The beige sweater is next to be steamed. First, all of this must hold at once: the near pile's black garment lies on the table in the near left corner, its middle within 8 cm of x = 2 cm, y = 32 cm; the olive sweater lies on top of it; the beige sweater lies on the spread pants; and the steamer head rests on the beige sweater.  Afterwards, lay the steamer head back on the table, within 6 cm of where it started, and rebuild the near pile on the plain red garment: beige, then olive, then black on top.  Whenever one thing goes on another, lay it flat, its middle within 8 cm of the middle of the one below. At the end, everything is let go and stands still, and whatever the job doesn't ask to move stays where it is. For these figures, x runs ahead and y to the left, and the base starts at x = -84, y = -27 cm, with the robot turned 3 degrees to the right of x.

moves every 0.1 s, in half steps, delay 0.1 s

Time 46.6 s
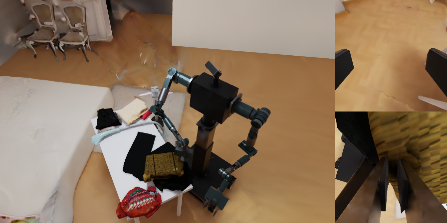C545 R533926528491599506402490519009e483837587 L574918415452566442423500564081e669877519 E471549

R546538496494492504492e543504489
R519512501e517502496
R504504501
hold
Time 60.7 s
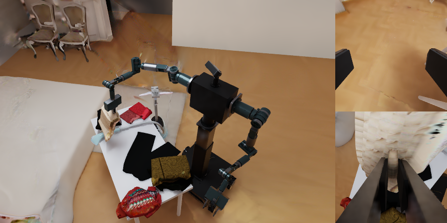C545 R381858598489599501564506576009e429793673 L574918415452566442423500564081e669877519 E471549

R575564338493514491492e496560376
R577556367495512490492e506554395
R563544402497508492492e511542423
R542526441498504495492e508524456
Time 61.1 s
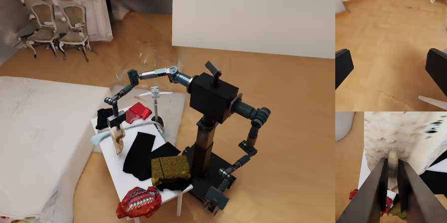C545 R396870564495600498572505569009e427804647 L575918415452566442423500563081e669877519 E471549

R517510479e504508484
R503502497
hold
hold
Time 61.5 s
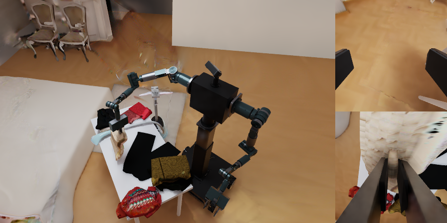C545 R399872559496600497573505568009e428807642 L575918415452566442423500563081e669877519 E471549

hold
hold
R513516501e502508507
R549558506501498503492e505528519
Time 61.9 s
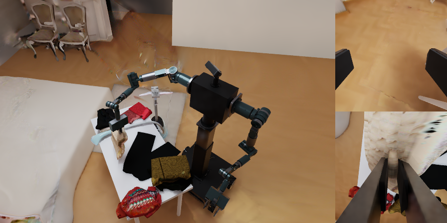C545 R400872559496600497573505568009e428808643 L575918415452566442423500563081e669877519 E471549

R596602518504496506492e510548536
R636628531503492503492e514558546
R660624541501490498492e516556551
R653598547498492493492e517546545
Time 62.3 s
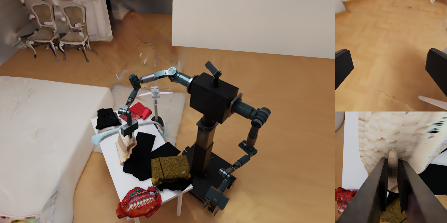C545 R422893563493600498571506571009e430816649 L575918415452566442423500563081e669877519 E471549

R605558534498494493492e511528532
R540524518e505510510
R507504503
hold
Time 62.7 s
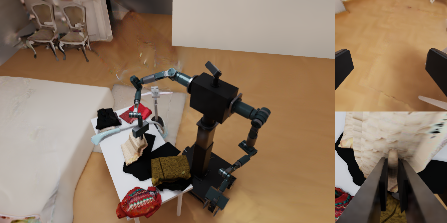C545 R440904569497600497568505573009e432822656 L575918415452566442423500564081e669877519 E471549

hold
hold
R518530505e506514496
R567600515504498501492e523550490
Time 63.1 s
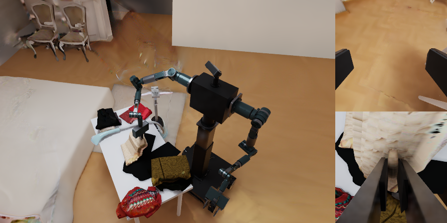C545 R440905569496600496569506573009e433824655 L575918415452566442423500564081e669877519 E471549

R631666532506494502492e545588483
R682686545504490500492e563604488
R693654544500488496492e565596493
R642592533497492492492e547562501
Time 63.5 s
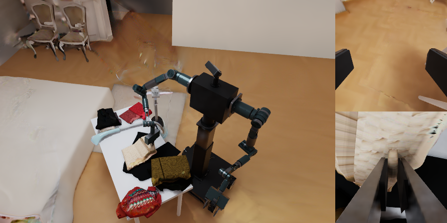C545 R467937575494600497565506576009e441838653 L575918415452566442423500564081e669877519 E471549

R562534517500496496492e520526503
R511506504
hold
hold
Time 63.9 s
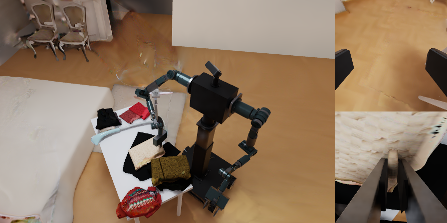C545 R481944578496600496563505577009e447845654 L575918415452566442423500564081e669877519 E471549

hold
R500500500500500500526
R500500500500500500526
R501500498501500498512
